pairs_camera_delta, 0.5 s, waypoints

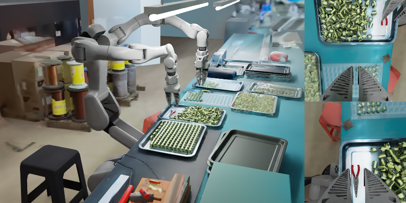R 142 22 2103, 9 82 56, 94 11 -32, 41. L 339 -125 2180, 3 91 42, -94 -12 32, 15. Camera 800, 0 -94 -34

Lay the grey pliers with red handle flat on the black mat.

R: position x=-1 y=+36 z=+21 rotation rx=+0.2 ry=+0.3 rz=+0.7 grip=+2 | L: position x=+0 y=+0 z=+0 rotation rx=+0.0 ry=+0.0 rz=+0.0 grip=+1
